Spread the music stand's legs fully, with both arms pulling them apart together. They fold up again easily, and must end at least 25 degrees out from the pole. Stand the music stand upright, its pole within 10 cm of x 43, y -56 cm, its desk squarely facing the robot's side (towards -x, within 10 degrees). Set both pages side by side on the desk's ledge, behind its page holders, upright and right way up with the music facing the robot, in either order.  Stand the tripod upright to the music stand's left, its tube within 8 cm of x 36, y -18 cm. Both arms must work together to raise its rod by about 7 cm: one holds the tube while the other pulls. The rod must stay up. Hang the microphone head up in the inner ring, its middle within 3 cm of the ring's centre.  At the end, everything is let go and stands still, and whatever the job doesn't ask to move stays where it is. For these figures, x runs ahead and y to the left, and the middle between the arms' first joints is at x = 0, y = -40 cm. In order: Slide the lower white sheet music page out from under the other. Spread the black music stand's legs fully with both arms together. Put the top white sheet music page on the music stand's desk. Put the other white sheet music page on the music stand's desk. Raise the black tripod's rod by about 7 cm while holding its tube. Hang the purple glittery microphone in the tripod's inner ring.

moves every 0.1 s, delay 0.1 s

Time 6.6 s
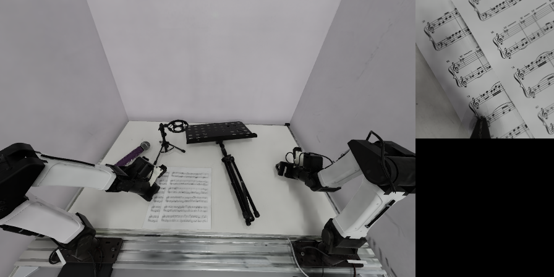C541 R603665384494562578402483506094 L446668351524590537583500445000

L491508489497502502500
L491508489497502502500
L491508489497502502500
L491508489497502502500
L491508489497502502500
L491508489497502502500
L491508490497501502500
L493507491496501502500
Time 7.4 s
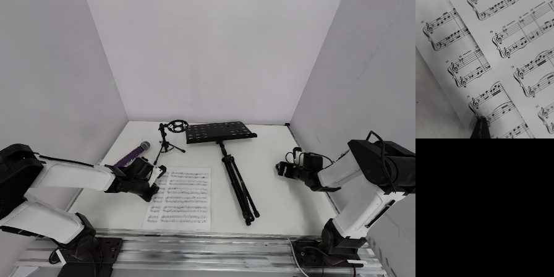C541 R603665384494562578402483506094 L445668351525589538583501444000

L494507492496501502500
L494507492496500503500
L494507492496500503500
L494507492496500503500
L494507492496500503500
L494507492496500503500
L494507492496500503500
L494507492496500503500
L494507492497500503500
L495506493497500502500
R493498498498498503500 L495495493497500502500
R487495496495496506500 L495484493497500502500
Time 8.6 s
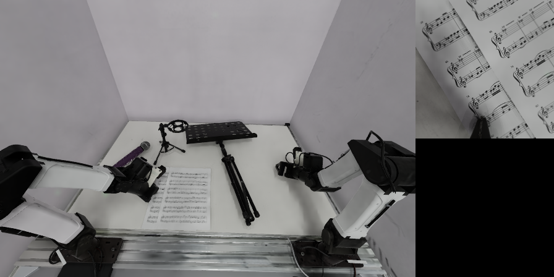C541 R603665384494562578402483506094 L445668351525589537582500443000

R478492494492493511491 L500472494496499500514
R471486493490491515491 L508461499497498497506
R465483493489490518489 L529457509499494489506
R461482492488489519494 L545460513499490483500
R460483490487489519491 L555468512496486479505
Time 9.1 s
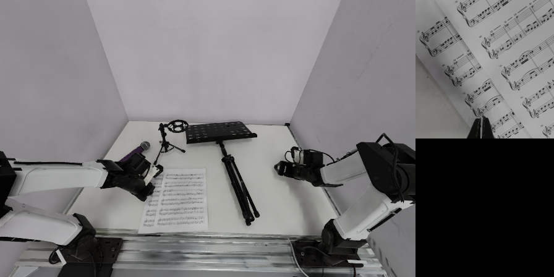C541 R596663381480569570404471501080 L445661347523593530584497446005

R460484489487489519494 L561473512494485476505
R469487491490491516500 L551477513496486479500
R469485491490491516494 L554475515498485477505
R468483491490491516494 L560471518499484474500
R472482494492492514500 L557470520501487475500
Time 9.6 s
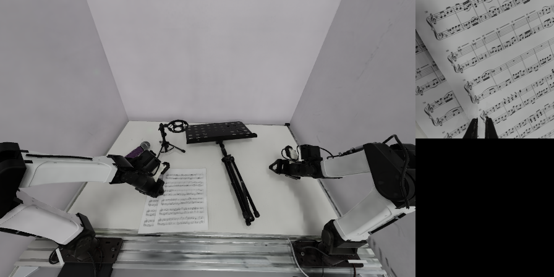C541 R586661378462573556410456497070 L457660345531592523590479461012

R469480494492492515493 L562468522501486473505
R468481492491491516494 L565467522500485472505
R472482494492493514500 L560468521501488475500
R470481493492492515494 L564466520501487473505
R469483491490491516494 L566463520500485472505
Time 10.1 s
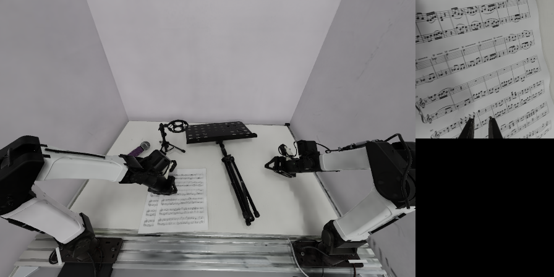C541 R578657376448572546417444495062 L470659346543588522590462477018

R472485492491492515500 L560464520501487474500
R470484491489491516494 L565462519500487472505
R468485489488491517494 L566461520500486471505
R472486490490492514500 L560462519501488473500
R470484490489491515494 L564461518500487472505
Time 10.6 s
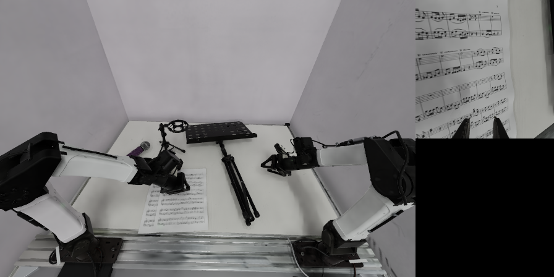C541 R569653374435568534427432494053 L484657348553581524584447494025

R469483489488491516494 L566458518500486470505
R474484492490492514500 L558459517501488474500
R479487492492494512500 L549460516503491477500
R478487491491494513494 L551458517502489475505
R472484491490492515494 L560457518501487472505
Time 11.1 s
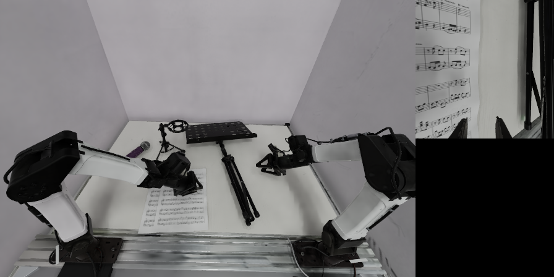C541 R563651372426563524435424496045 L495655348562574525576435507031

R473484492491492514500 L557459518502488474500
R472487493492493513500 L557462517502489475500
R475491494493494511500 L553463519503490476500
R475494495493495510500 L553464520503490477500
R477493498495496510500 L548466518504492479500
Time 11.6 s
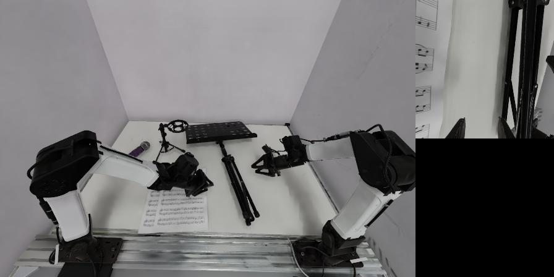C541 R555651369419557512443418500042 L507655350567568530565427519034

R481492502498497509500 L542467516504494481500
R484492503499498508500 L538467515506495482500
R486493503500498506500 L535468515506496483500
R486494502500498506500 L533469514506497484500
R487495501499497505500 L532469513506498485500
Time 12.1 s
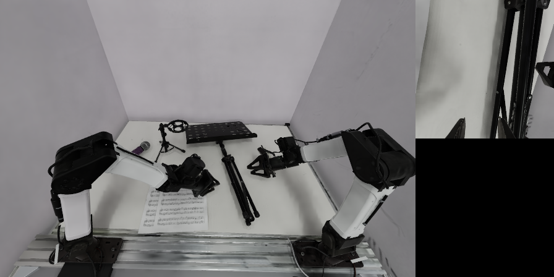C541 R551652369417554511446416501042 L513658352569565531561424523034

R488497500499498505500 L532469514507498485500
R488498499499498505500 L532469513507498485500
R489495500500498505500 L530469512507498486500
R492495498499498504500 L528467511506498486500
R494496497498498504500 L527464510507498486500
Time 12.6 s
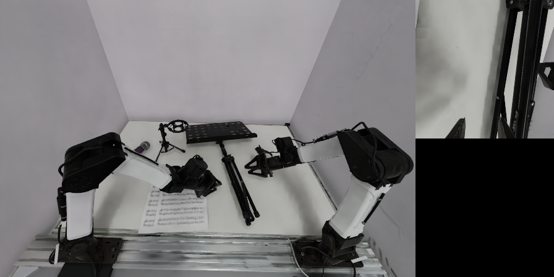C541 R549653370416553511447415500042 L515659353569565532560424524034

R495496496498498504500 L526464510507499486500
R495496496498498504500 L525465510507499486500
R495495496498498504500 L525465509506499486500
R495496496498498503500 L525465509506499486500
R495496496498498503500 L525466509506499487500
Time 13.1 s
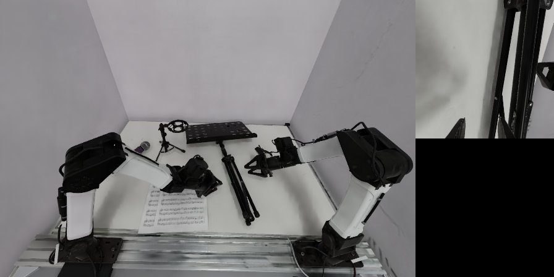C541 R549653370416553511447415500042 L516659353570564532559423524034

R495496496498498503500 L524466509506499487500
R495496496498498504500 L525466509506499487500
R495496496498498503500 L524466509506499487500
R495496496498498503500 L524466509506499487500
R495496497498498503500 L524467509506499487500
R495496497498498503500 L524467509506499487500
R496496497499498503500 L524467509506499487500
R496496497499498503500 L524467509506499487500
R496496497499498503500 L524467509506499487500
R496496497499498503500 L522469508506499488500
R496496497499498503500 L515476506505499490500
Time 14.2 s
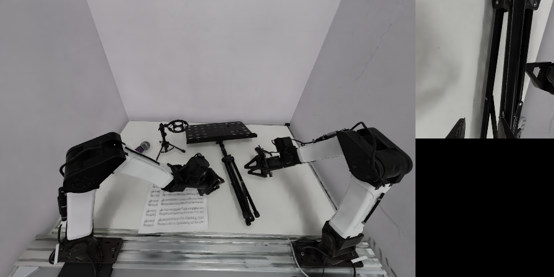C541 R549652370415552510447415501042 L519654355573559534555419522034

R496496498499498503500 L509485504503499494500
R497497498 L505490503502499496500
R498498499 L504492503502500496500
L504491503502500496500
L504492502502500496500
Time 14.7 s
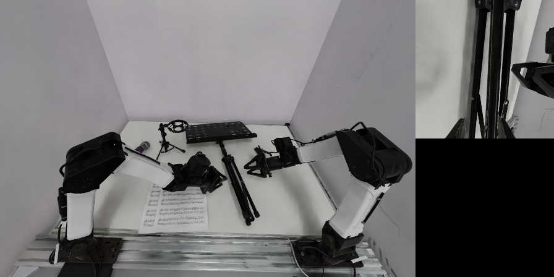C541 R548652369414550509449414500042 L521652355574557535553418521034

L504492502502500496500
L504492502502500496500
L504492502502500497500
L504493502502500497500
L504493502502500497500
R494503502 L507494503502500497500
R488507503 L511495504502500497500
R482510504500501499500 L515498505502500497500
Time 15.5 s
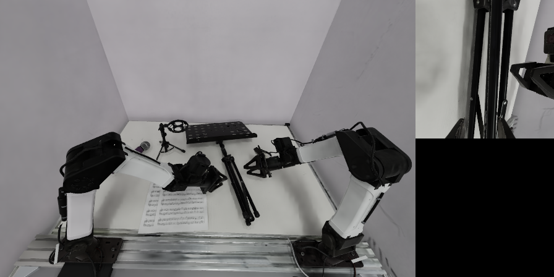C541 R546652369414550508450413501042 L521652355575556535552417521034

R480512505 L518499505502500496500
R487508507502502498500 L514498504502500497500
R490509510503503498500 L514498505502499496500
R493509511503504497500 L515496506502499496500
R494508511503504497500 L514495506502499496500
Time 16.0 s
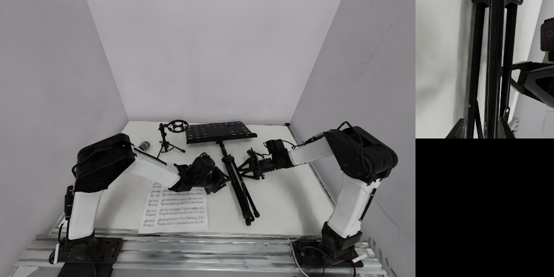C541 R539655368413549505451413501042 L526655356575557535552418521034

R495507509503504497500 L513497506502500496500
R497505510503504497500 L511496506502500496500
R498505510503504497500 L512496506502500496500
R499506509502503497500 L512496506502500496500
R500505508503503497500 L512495506502500496500
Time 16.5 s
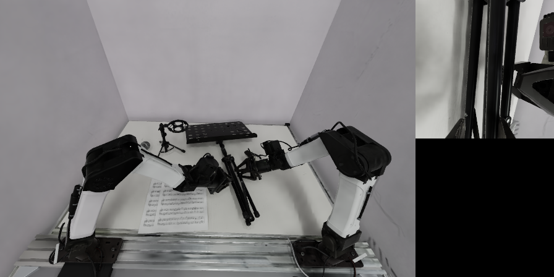C541 R537657368413549505451413502042 L529657358575557535552418521034

R501503509503503498500 L512496506502500496500
R501501509503503498500 L510495505502500496500
R502502508503503498489 L508494504502500497500
R502502508503503497489 L506493503502500497500
R502502507503503497493 L506491502502500496500
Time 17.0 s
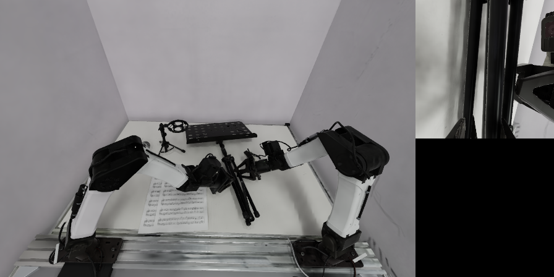C541 R537657369413549506451413501032 L531658359575556535552417521034

R502503507503503497500 L505492502502500497500
R502502507503503497500 L504493502502500497500
R502502507503503497500 L504493502502500497500
R502502507502503497492 L504493502502500497500
R502502507502502498492 L504493502502500497500
R503502507503503498495 L504493502502500497500
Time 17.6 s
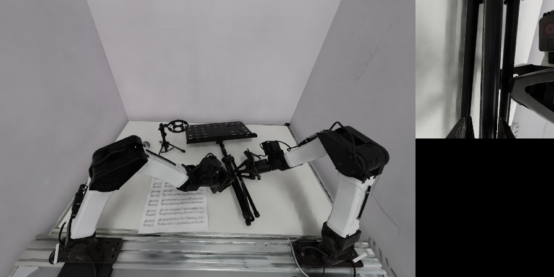C541 R537657369413549506451413502024 L531658359575556536552417521034

R502502507503502497500 L504494502502500497500
R502502507503502498500 L503495501
R503502507502503497500 L502496501
R503502507502503497476 L501498500500500499490
R503503506502503497476 L501499500500500500490
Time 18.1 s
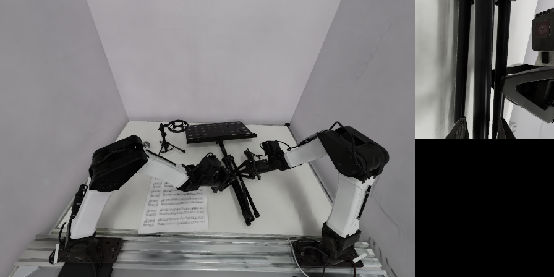C541 R537658369413550506450413502013 L532656359576554536550416520032

R502501506503502498488 L501499500500500500493
R502500507502503498488
R502500507502503498488
R502500507502503498490
R502500507502503498490 L500501500500500500475
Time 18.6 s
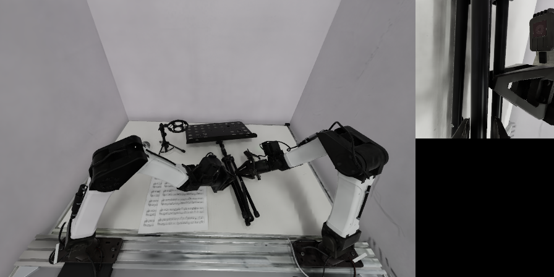C541 R537658369414550506450413501013 L532656359576553537550415520025

R502500507502503498490 L500501500500500500475
R502500506502503498490 L500499500500500499488
R502500506501503498490 L501498500500500499488
R502500506501502499490 L501498500500500499488
R502500506501502499490 L501498500
R502500506501502498490
R502500506501502499490
R502500506501502498490
R502500506501503498490
R502500506501502499490
R502500506501503499490
R502500506501502499490
R502500506501502499490
R502500506501502499490
R502500506501502498490
R502500506501502499490
R502500506501502499490
R502500506501502499490
R502500505501502499490
R502500505
R501500505
R501500505
R501500505
R501500505
R501500505
R501500505
R501500505
R501500505
R501500504
R502494504500500499490 L498493499500502499490
R504489503499498499490 L496488498499504499490
R505483502498497499490 L495481497498506499490
R506478500498496499490 L494475493497508499490
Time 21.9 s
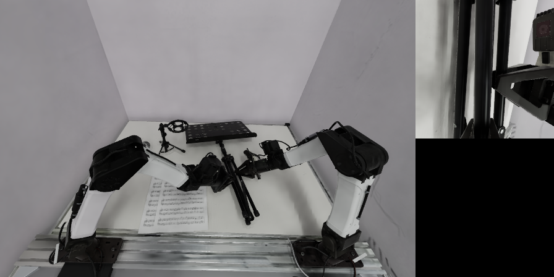C541 R537657370414551505449414500013 L532656360576553537549415520013

R507472497497495500490 L493470490497510500490
R508467495497495501490 L492465487497512500490
R508462494498495502490 L493460487499512500490
R508459493500496503490 L493458487500512500490
R509454497502496503490 L494454491503512501490
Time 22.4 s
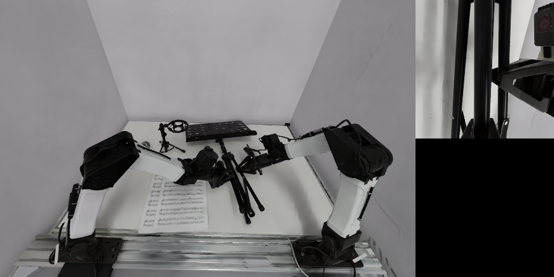C541 R538651369416554498446416503013 L530649359579554528549416522013

R509450503505497504490 L494451496505512501490
R509442512509497505490 L495445506509513502490
R509437519513498506490 L494441512513514502490
R509430525518498506490 L494436518517514502490
R509424530523497507490 L493432522522515503490
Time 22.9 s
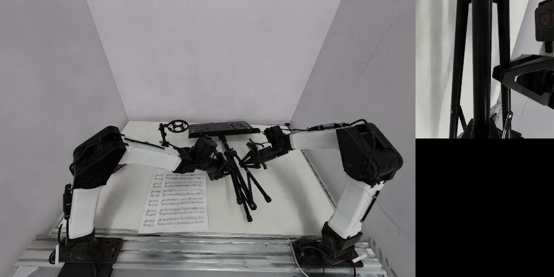C541 R540641371417555496445417509013 L530639361582555519550417523013

R506434525524496507490 L493442516522513502490
R507431525527496507490 L492441516525513503490
R508429527531496507490 L492440518528514502490
R507433527531496507490 L493443518527512502490
R509427529535496508490 L493439520531513501490
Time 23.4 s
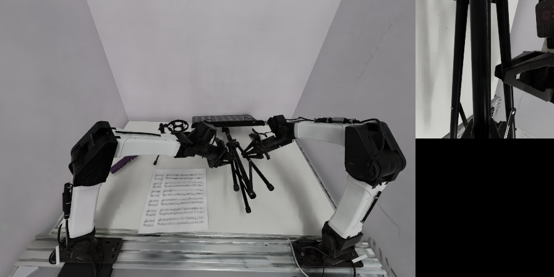C541 R542631375417556497444418509013 L530628366581556514554418517013

R508435527536496508490 L494447518531511499490
R510427530540495508490 L495441521534512499490
R509432530539495507490 L495446520533511498490
R508435530539495508490 L496449520532509498490
R511429529543495508490 L496445519536511497490
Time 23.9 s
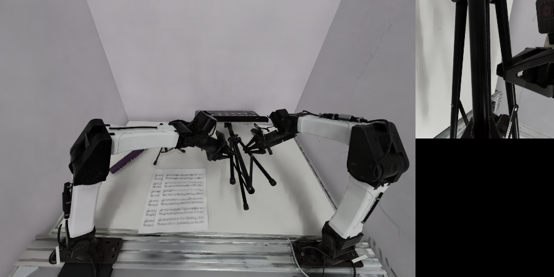C541 R543626375417556497444418509013 L529623366581558511556418512013

R510432529543495508490 L497448519535510497490
R509433530542495508490 L497448519535509497490
R511424530545494508490 L497441520537510497490
R509428530544494508490 L496445519536509497490
R508431530544494508490 L496447519535509497490
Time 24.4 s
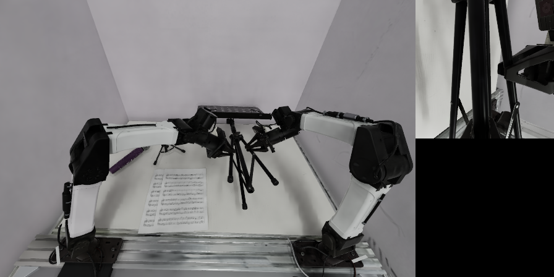C541 R544621375418557498443418505013 L529619367581558510557418505013

R508436531543495509490 L497452519534508496490
R511426529547493509490 L497445518537510497490
R511427529547494509490 L497445518537509497490
R510427529547494509490 L497445518537509497490
R509432531546494509490 L497450520536508496490
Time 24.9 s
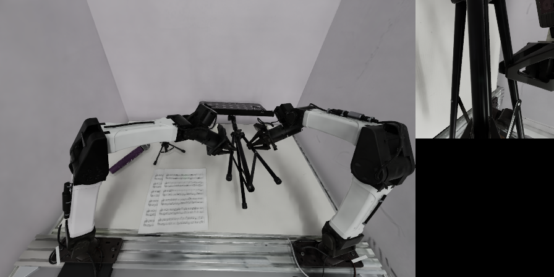C541 R546619374418557498443418503013 L529616366581558509558419501014

R507436532545494509490 L496453521535507496490
R511424530550493508490 L496443520539510496490
R510425531550493509490 L496443520539509496490
R510426531549493509490 L496444521538509496490
R508430532549494509490 L496448522537508495490
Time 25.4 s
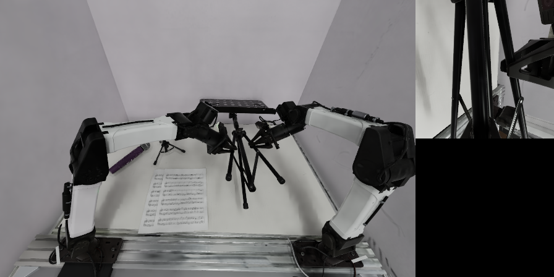C541 R547616373419558498442419500013 L529615365581558508558419497014

R507433533548494509490 L496450522537507495490
R507434533548494510490 L496451523536507495490
R506434533548494510490 L496451523536507495490
R506434533547494510490 L496451523536507495490
R506434534547494510490 L496451523536506495490
R506434534548494510490 L496451523536506495490
R506434534547494510490 L496451523536506495490
R506434534547495510490 L496451523536506495490
R506434534547495510490 L496451523536506495490
R506434534547495510490 L496451523536506495490
R500500500500500500490 L500500500500500500490
hold
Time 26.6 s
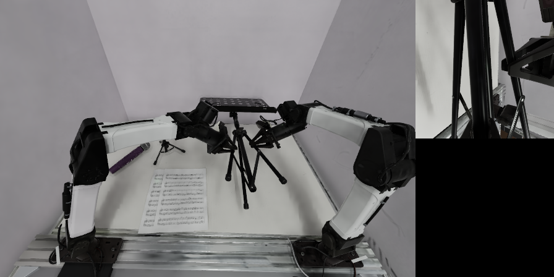C541 R547617373419559498441419501013 L529615365581559508559419498014

R501498501
R500495502504499502490 L499495502505502500490
R498490504507498504490 L498490502508503499490
R498488505510496505490 L498488502509504499490
R498488505511496505490 L498487502509504499490
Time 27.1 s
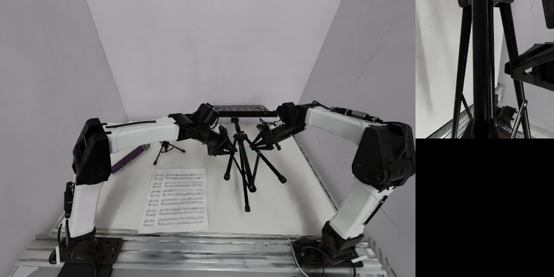C541 R548619372421561496439421508013 L530617365580560506560420504013

R498487505511496505490 L498487502509504499490
R498487505511496505490 L500489497504504495490
R498487505511496505490 L502491485495504489490
R498487505511496505490 L503492480490505487490
R496485506512495507490 L501488481491505488490
R493480508514495509490 L498482484495505492490
R492477510516494510490 L497479487498505494490
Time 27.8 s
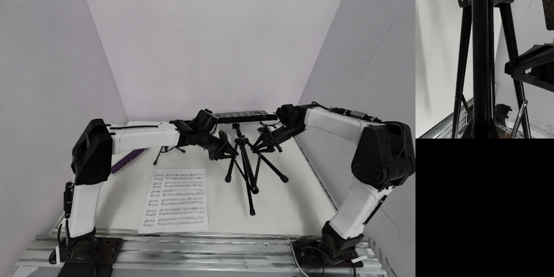C541 R549622370424565494435426514013 L531621363584554503553416511013

R491477511517494511490 L496478488500505495490
R491477511517494511490 L496478488501506495490
R491476511517493511490 L496478488501506495490
R491476511517493511490 L496478488501506495490
R491477511517493511490 L496478488501506495490
R491476511517493511490 L496478488501506495490
R491476511517493511490 L496478488501506495490
R491477511517493511490 L495479488501506496490
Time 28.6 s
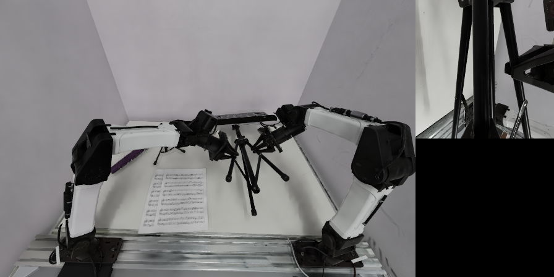C541 R550622371424565494435426514013 L531621363585553503553416513013

R491477511517493510490 L496479488501506496490
R492477511517494510490 L498480489502505496490
R492478511517494509490 L499481490502505496490
R492478512517494509490 L499481491502505496490
R492478512517494509490 L499481492502505496490
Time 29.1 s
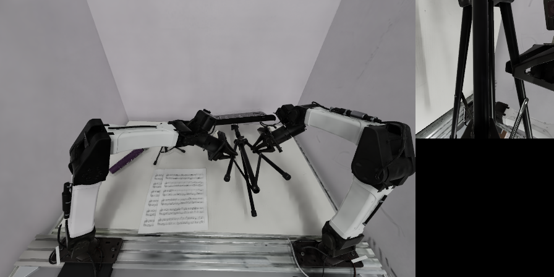C541 R549621370423564493436425514013 L530620362585553502553416513013

R492478512517494509490 L499481492502505496490
R493478512517494509490 L499481492502505496490
R493478512517494509490 L499481492502505496490
R493478512517494509490 L499481491502505496490
R493478512517494509490 L500482491502505496490
R493479512518494509490 L500483493503504496490
R494480512518494508490 L502484494503504496490
R494481512518495507490 L503484494503504496490
R495482512517495507490 L503485495503504496490
